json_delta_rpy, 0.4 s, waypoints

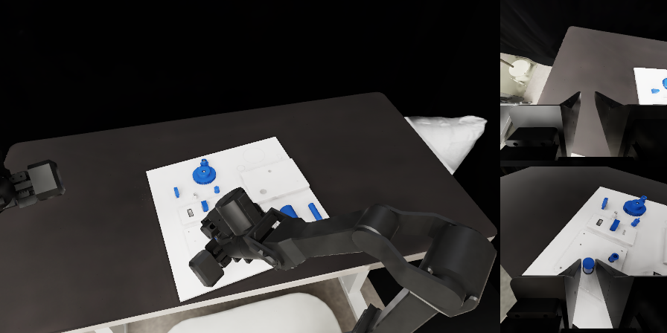R 292 -26 46, 56 43 -71, 60 -80 0, 21. L 370 318 201, 58 12 -81, 21 -98 1, 22. Camera -122 -4 708, 67 -16 -72, -23 -97 0

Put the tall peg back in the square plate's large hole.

{"right": {"position": {"x": -0.4, "y": 0.2, "z": -1.1}, "rotation": {"roll": -0.1, "pitch": 0.0, "yaw": 0.3}, "grip": 0.07}, "left": {"position": {"x": 0.1, "y": 0.6, "z": -0.8}, "rotation": {"roll": 0.1, "pitch": 0.0, "yaw": 0.1}, "grip": 0.26}}
